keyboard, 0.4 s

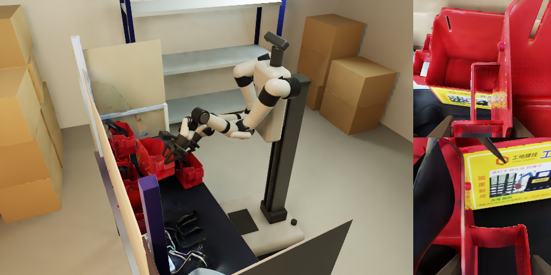R -138 1003 1334, -71 61 -35, -46 -1 89, 40. L -181 825 1032, -65 64 -40, -52 1 85, 31. Base. Camera 1124, 0 56 83, 100 0 0

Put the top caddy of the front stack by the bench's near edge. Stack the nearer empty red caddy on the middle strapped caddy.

R> a2 r1 s1 z24 L> x31
